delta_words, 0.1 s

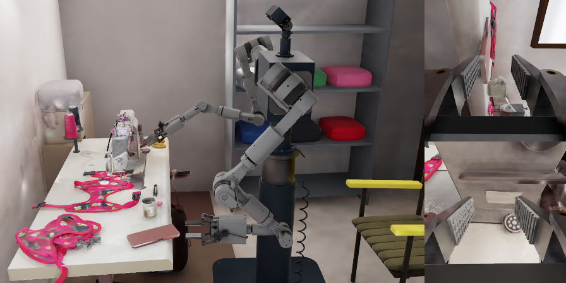R -319 777 2125, -83 53 -15, -18 0 98, 50. L -80 819 1352, -100 0 -1, 0 -100 0, 40. Base. Camera 846, 0 34 94, 100 0 0

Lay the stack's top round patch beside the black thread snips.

R right 4 down 8 away 34 cw 5 open 1 L right 0 tipaway 0 open 2 B500500499
